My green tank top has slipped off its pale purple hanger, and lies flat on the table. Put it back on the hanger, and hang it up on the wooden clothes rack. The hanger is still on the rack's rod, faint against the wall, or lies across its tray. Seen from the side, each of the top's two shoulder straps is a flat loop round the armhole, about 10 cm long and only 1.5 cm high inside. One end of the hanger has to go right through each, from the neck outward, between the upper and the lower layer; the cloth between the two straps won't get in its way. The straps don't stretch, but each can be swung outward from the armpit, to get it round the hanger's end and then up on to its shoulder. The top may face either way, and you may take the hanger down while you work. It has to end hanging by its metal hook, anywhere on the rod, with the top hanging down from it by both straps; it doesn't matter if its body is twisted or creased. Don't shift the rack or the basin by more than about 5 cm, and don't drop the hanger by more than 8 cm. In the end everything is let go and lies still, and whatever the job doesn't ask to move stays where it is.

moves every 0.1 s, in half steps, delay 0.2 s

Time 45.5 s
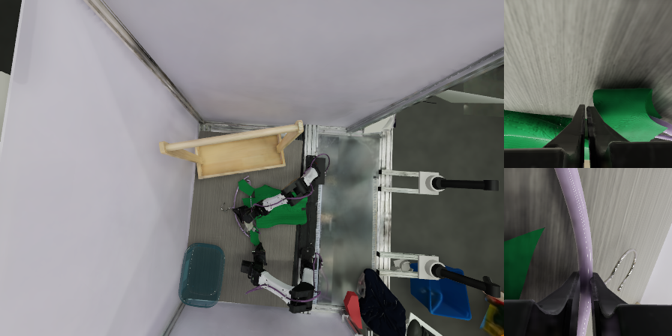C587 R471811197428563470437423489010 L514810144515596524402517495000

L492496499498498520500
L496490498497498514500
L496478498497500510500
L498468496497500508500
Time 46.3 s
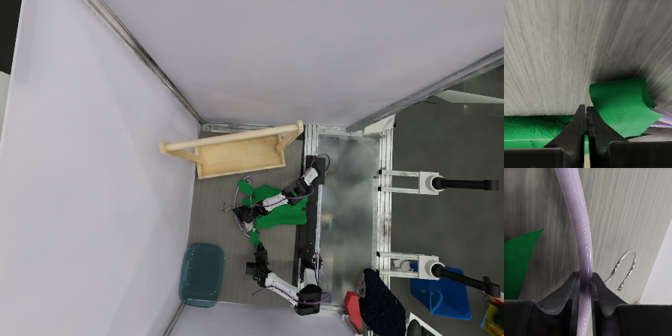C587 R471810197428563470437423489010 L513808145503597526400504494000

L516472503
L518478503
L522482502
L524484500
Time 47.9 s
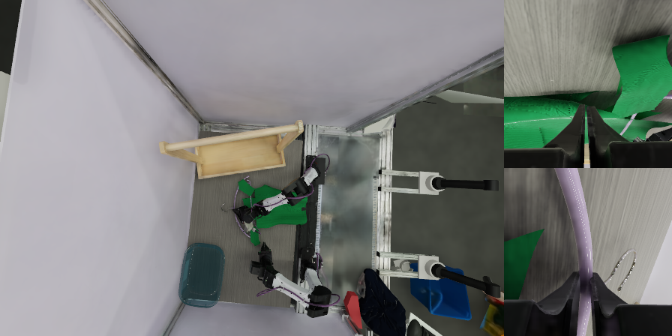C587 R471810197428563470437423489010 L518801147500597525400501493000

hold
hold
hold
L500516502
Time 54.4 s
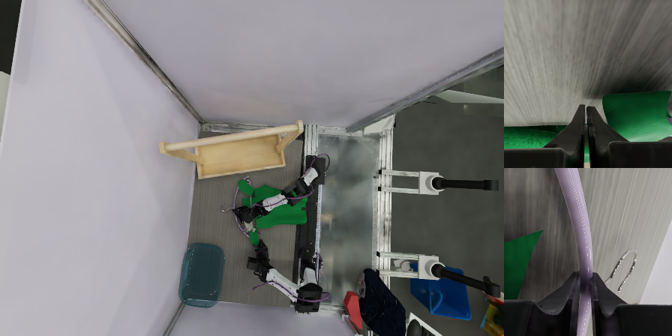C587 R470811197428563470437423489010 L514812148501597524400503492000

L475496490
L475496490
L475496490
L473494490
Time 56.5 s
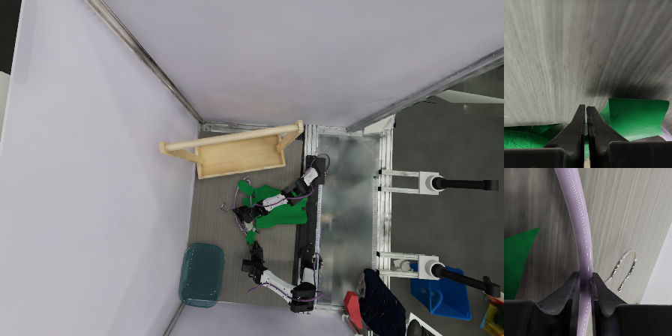C587 R470811197428563470437423489010 L506811146500597524400502493000

L461502509
L463502513
L465502517
L467502521
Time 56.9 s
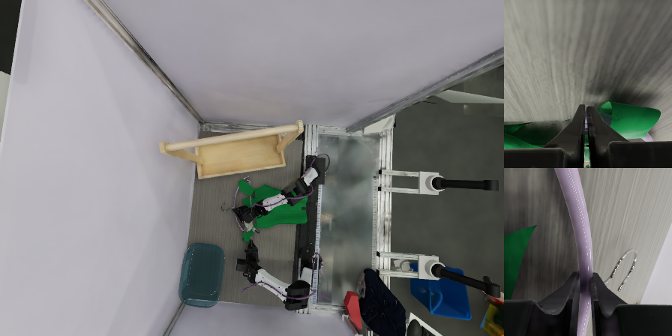C587 R470811197428563470437423489010 L497811147499597524400501494000

L470502522
L478502526
L484502525
L494502521
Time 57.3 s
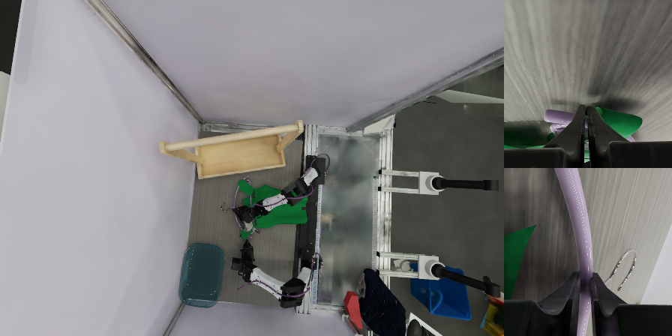C587 R471811197428563470437423489010 L491811149499597524400500494000

L495500518
L495500518
L492500521
L490502525
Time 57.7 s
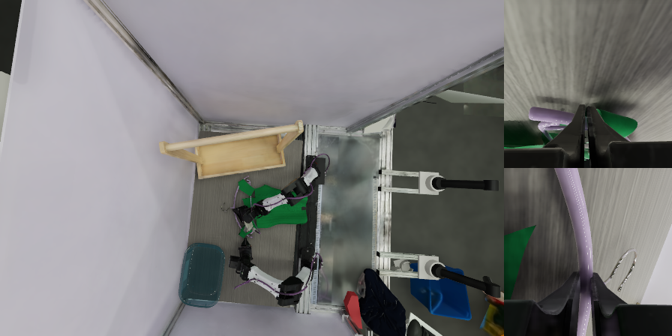C587 R471811197428563470437423489010 L488812151499597524400501494000

L492502523
L497502518
L503504512
L505502510
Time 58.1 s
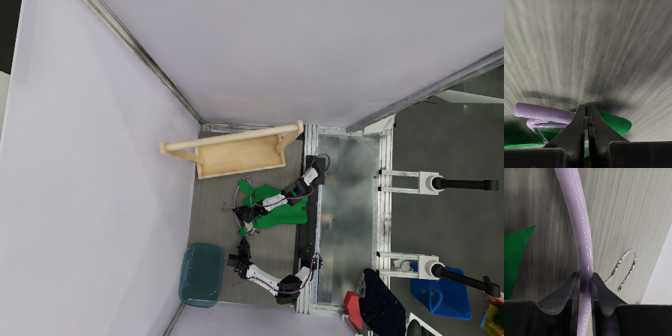C587 R471811197428563470437423489010 L486811153499597524400500495000

L505502510
L505502510
L505502510
L505502510
L502502506
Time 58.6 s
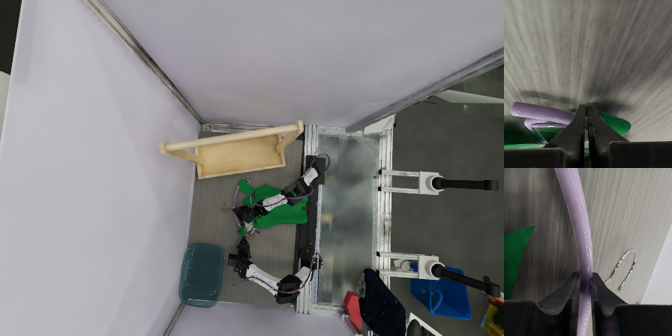C587 R471811197428563470437423489010 L486812153499597524400501494000

hold
hold
hold
hold
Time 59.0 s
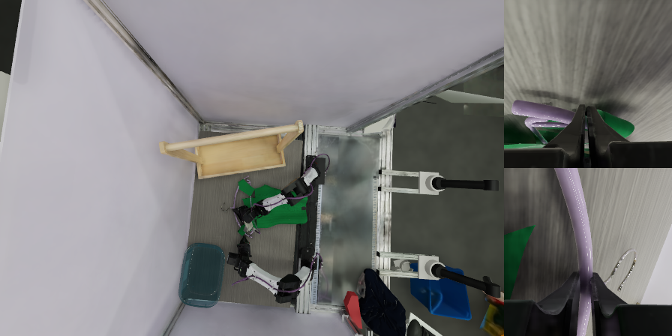C587 R471811197428563470437423489010 L487812154500597524400502493000

R498494500498504500490 L497492486
R498490502496508500490 L494486474
R500488498494510498490 L491480463
R502486496492512499490 L490476453
R503484490492512499490 L495462436
R507484481492510501490 L503450428
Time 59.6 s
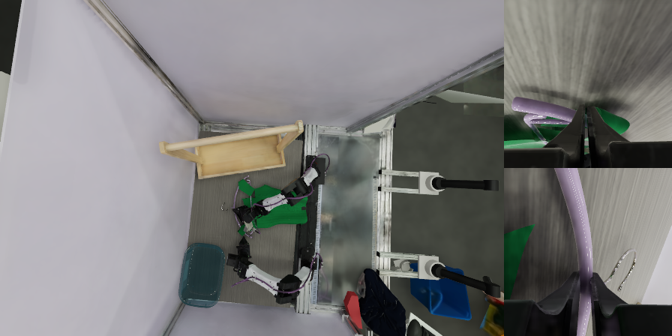C587 R471811198428563470437423489010 L486810152500597523400502492000

R504482480494508500490 L508452443502506500500
R504482478494506502490 L512440443502508502500
R502480480494506502490 L514426443502508504500
R499480482492506503490 L513416439502508506500
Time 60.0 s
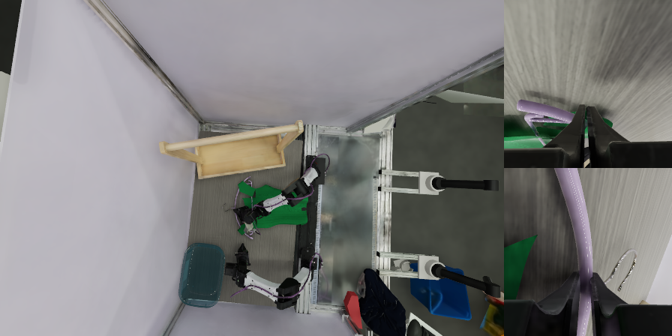C587 R472812197428564472436424491010 L485808142502597523401505490000

R499480482492506503490 L510420449503506508500
R497480484492506503490 L510424453503506510500
R495480486492506503490 L513434465503508508500
R495480488492506503490 L514440467502508506500
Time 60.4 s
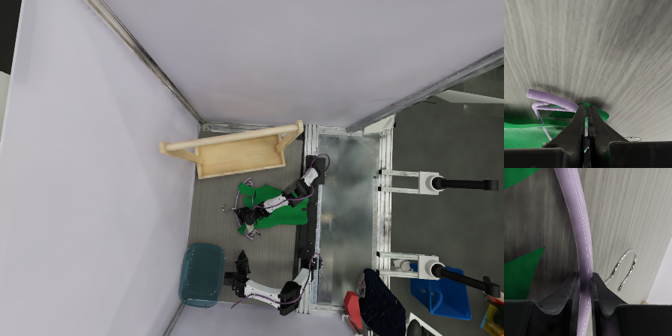C587 R473812196428564472436424491010 L485801134503597523401506490000

R495480488494504502490 L510442469503508508500
R495480488494504502490 L508444471503506508500
R495480488494504502490 L510448477503506508500
R493482490494504502490 L509450481503504508500
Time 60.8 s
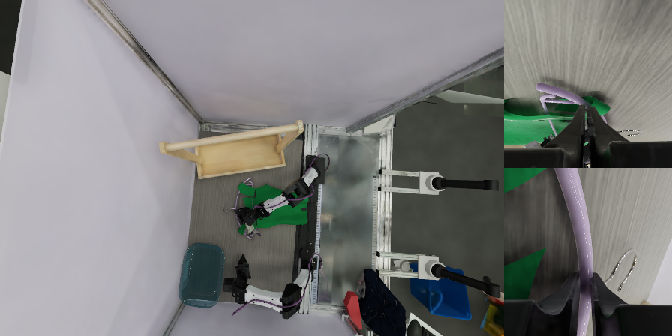C587 R473812195428564472436424492010 L486797129504597523401506491000

R494486494 L507450483503504510500
R494490498 L507450481503504510500
R494492502 L505450482503504510500
R496494502 L505454486503504510500
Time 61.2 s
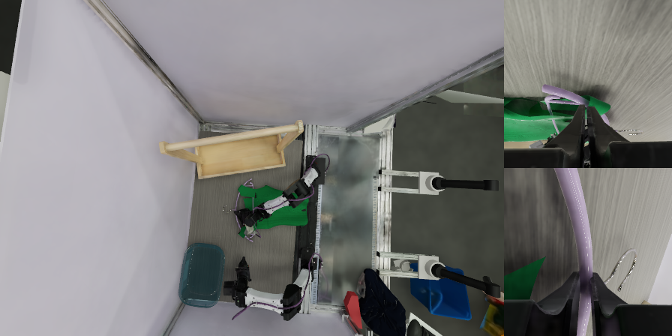C587 R473810194428563472435424495010 L487795127505597523401507492000

R496494502 L503458492503504510500
R496494502 L504462496503504510500
R496496502 L504464496503504510500
R498494500 L502464496503504510500
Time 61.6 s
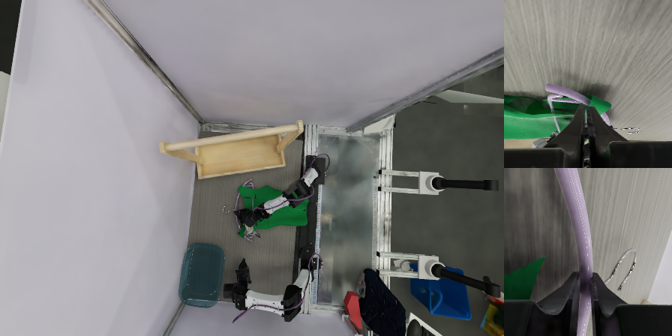C587 R473810194428563472436424495010 L487794125505597523401507492000

R498496500 L502464496503504510500
R498496500 L502466496501502510500
R498496500 L500476496501502508500
R498496500 L500492498
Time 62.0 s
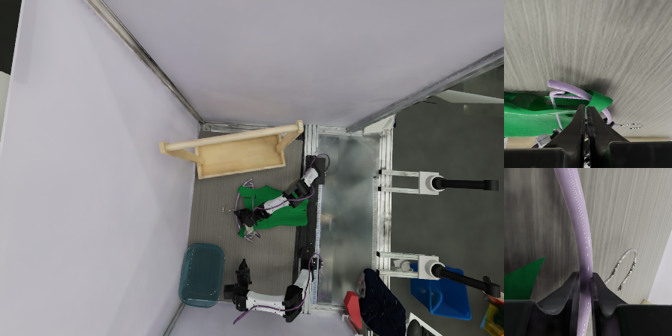C587 R473810194428563472436424495010 L487791125503597524400505493000

R498496500 L500506500
R498496500 L500512500
R498496500 L500512500
R498496500 L500512500
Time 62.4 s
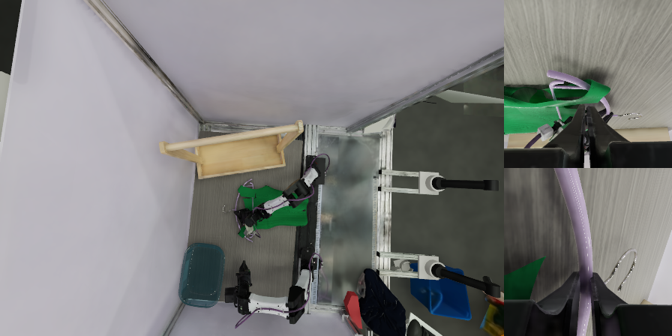C587 R473810194427563472436424495010 L487788125499597524400501494000

R498496500 L500512500
R498496500 L500512500
R498496500 L500512500
R498496500 L500512500
R498496500 L500510500
L500510500
L500510500
L500506500
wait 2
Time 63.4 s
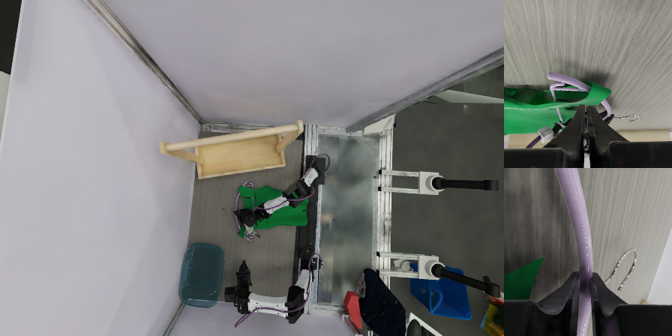C587 R473810194427563472436423495010 L487789125501597524400502494000

hold
R494472500499500514490
R488448501500500528490
R492422505499500542490
R507414512500500550490
R523412514500498552490
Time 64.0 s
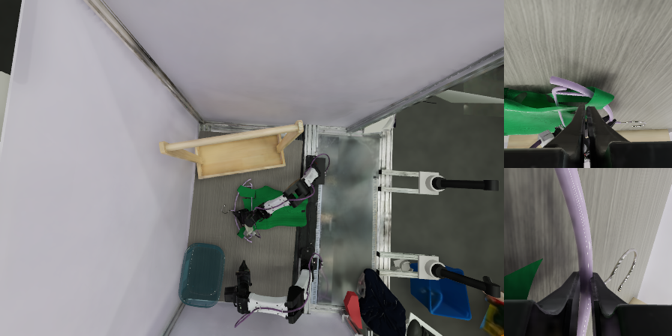C587 R471805194423557472442419495010 L487789125500597524400502494000

R533412512500498554490
R537408511500496556490
R537404511500496558490
R537394511500496558490
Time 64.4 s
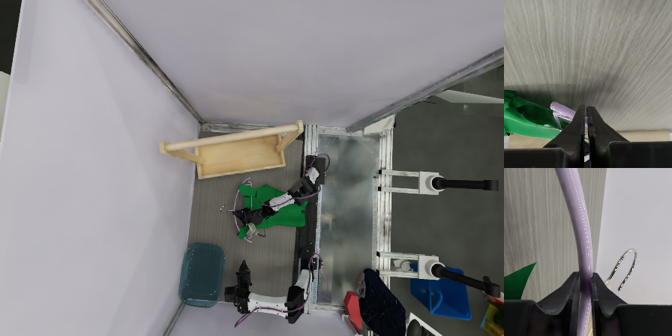C587 R472791196411536471463407496010 L487789125501597524400502494000

R537384511500496556490
R537366507500496554490
R536352503500496550490
R534344499500494548490
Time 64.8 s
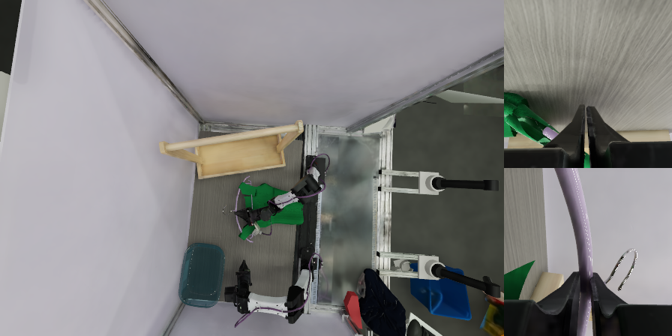C587 R476776199405512470489401496010 L487789125501597524400502494000

R536348499501494544490
R534358495503494540490
R529364492505492538490
R519360489505494536490
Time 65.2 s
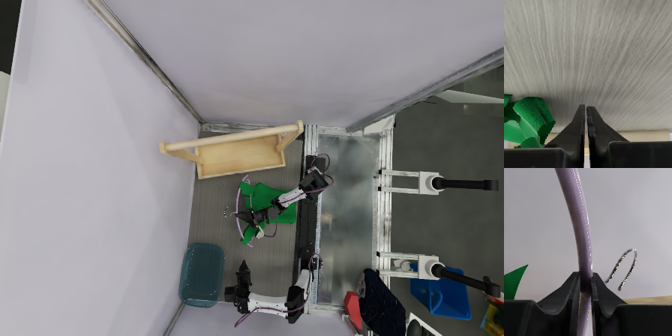C587 R480749201406486470515401499010 L487789125501597524400502494000

R513352485505494538490
R505344488505496538490
R501348492507498538490
R498356494509498535490
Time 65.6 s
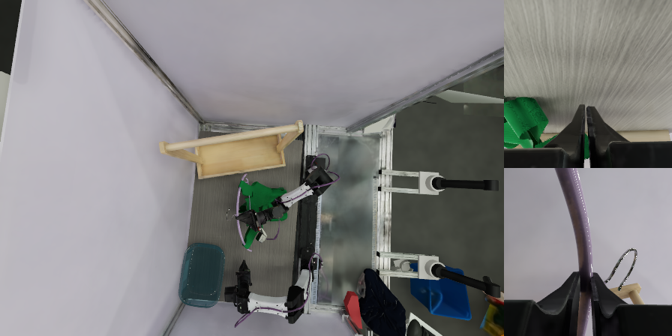C587 R482726201410468471533406500010 L487789125501597524400502494000

R494364494510500531490
R486372495512500529490
R480378496512500527490
R451408510516504521490
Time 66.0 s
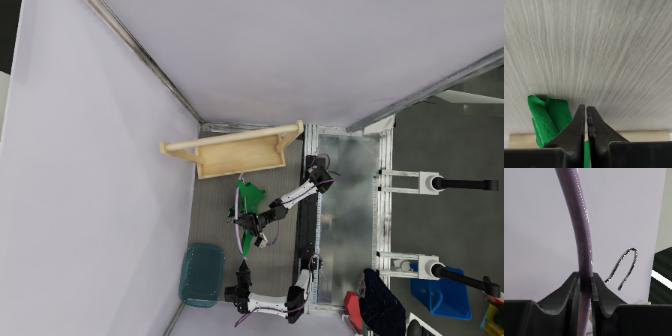C587 R483699203418449474553415502010 L487789125501597524400502494000

R415446520519508511490
R387498519522510498490
R370538510523508486490
R372554500523506482490
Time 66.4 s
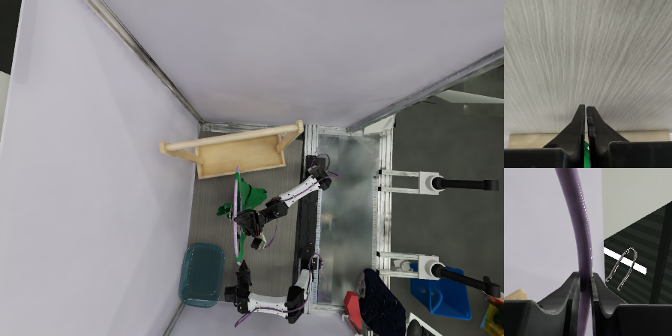C587 R483671213429432481569428501010 L487789125501597524400502494000

R393556486521500482490
R401544491517500485490
R404536501515502487490
R395528514513504489490
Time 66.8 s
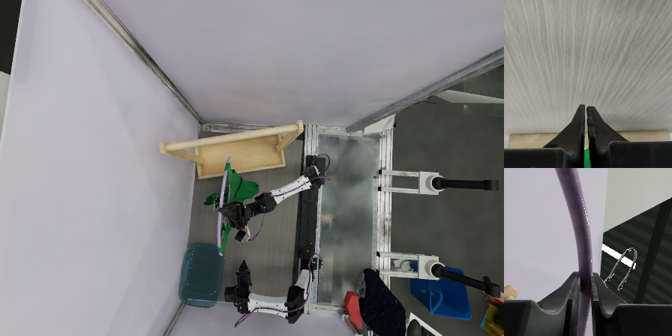C587 R470669221428433485569428492010 L487789125501597524400502494000

R404540507513502487490
R409556521513504483490
R418568528515504481490
R426566528513502483490
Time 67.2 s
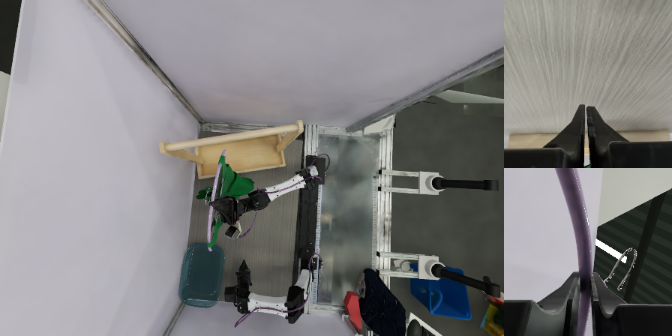C587 R464664229429430489571430488010 L487789125501597524400502494000

R443568536511502485490
R455574547509502485490
R466580553507502483490
R482574559507500485490
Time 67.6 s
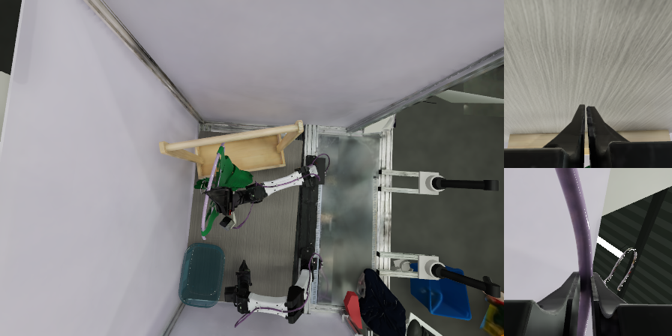C587 R460665238428431492569430482010 L487789125501597524400502494000

R507546562504498496490
R522524556
R521512535500492504490
R514518521500490502490
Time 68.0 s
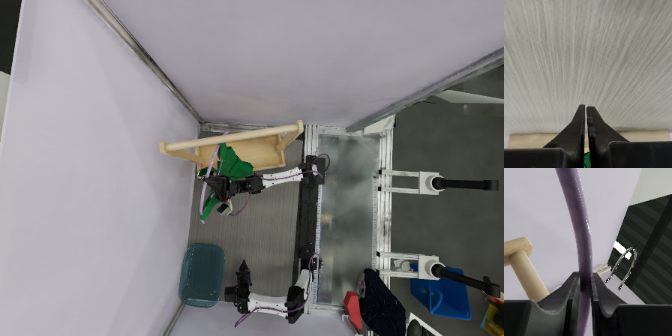C587 R457676250422438495561425476010 L487789125501597524400502494000

R503530512502488498490
R492544507502488496490
R486546507502488494490
R487544509502490494490
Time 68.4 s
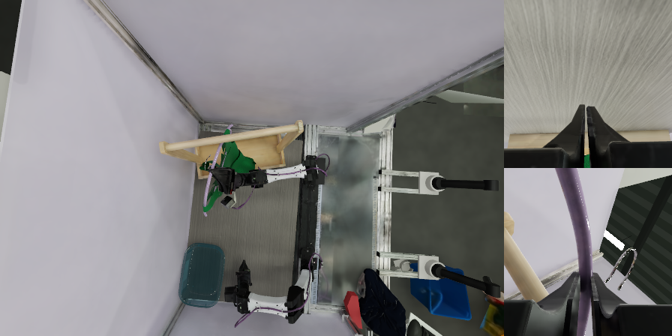C587 R462674257425434495565427477010 L487789125501597524400502494000

R488540507502490494490
R492536505502490494490
R494532502502490494490
R494530502502492494490
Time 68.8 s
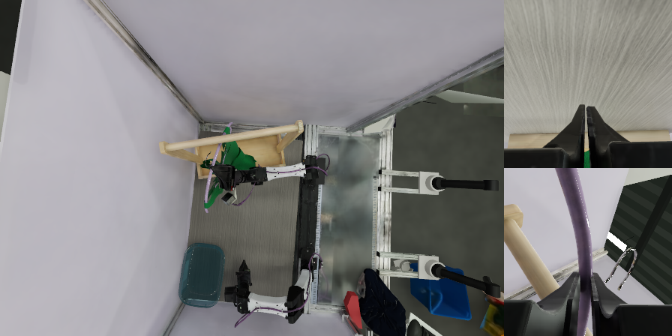C587 R461677260424435495564427477010 L487789125501597524400502494000

R492530499502492494490
R489530493502492494490
R485532489502492494490
R483534489501492492490
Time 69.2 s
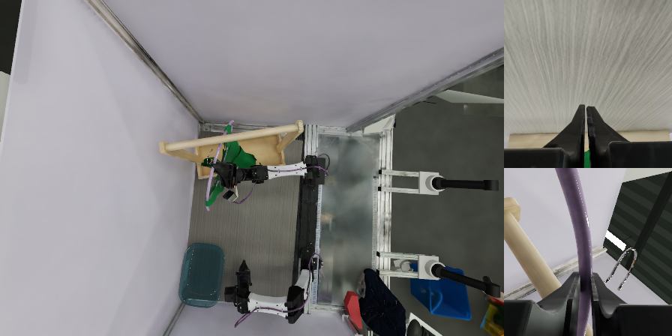C587 R463677262425434495565428477010 L487789125501597524400502494000

R483534489501492492490
R483534489501492492490
R483532491501492492490
R487520493502494496490
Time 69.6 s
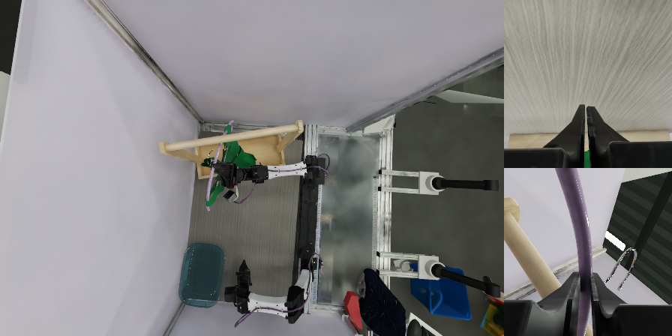C587 R463677262425434494565427478010 L487789125501597524400502494000

R492510497
R496506500
R496506502
R496506500
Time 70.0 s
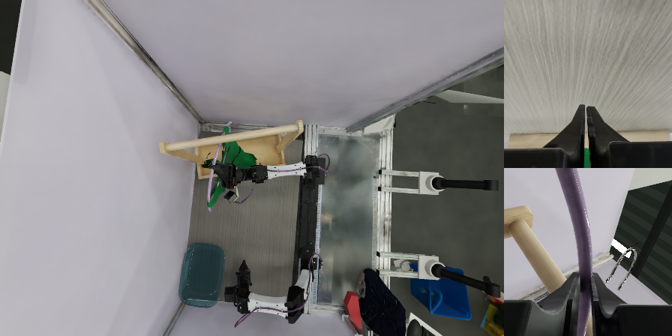C587 R462680260424436491564426479010 L487789125501597524400502494000

R494506500
R494508500
R494508500
R494508500
R494508500
R494508500
R494508498
R494508498
R494506498
R494508498
R494506498
R494506500
R496504500
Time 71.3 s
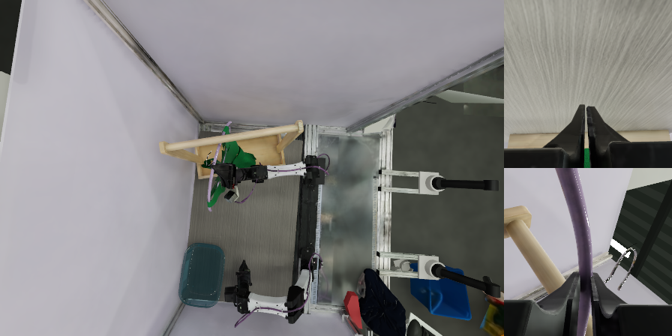C587 R462680260424436491565427479010 L487789125501597524400502494000

hold
hold
hold
hold
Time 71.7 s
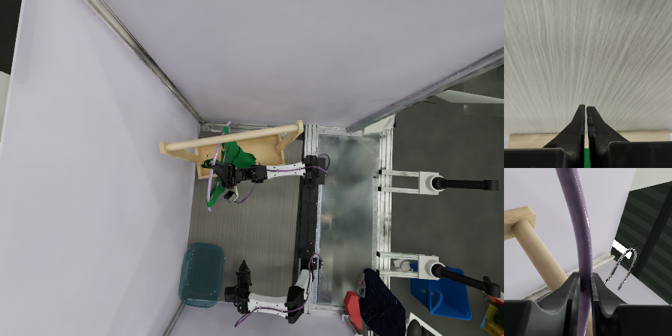C587 R461681260423436491564426479010 L487789125501597524400502494000

R508500525
R516504551
R522508573
R530500580
R540474551497496508490
R547468539495494510490
R545476545491498509490
